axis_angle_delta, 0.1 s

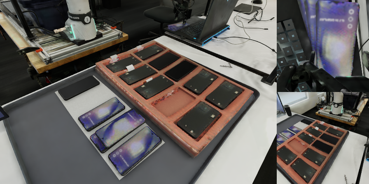R 318 558 63, -2 -3 -100, -95 30 1, 80. Camera 858 -480 466, -47 54 -69, 74 67 2

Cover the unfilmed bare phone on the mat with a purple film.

position: 0.4 0.8 -1.2; rotation: 0.79 -0.61 -0.01 1.6; gripper: 8.0
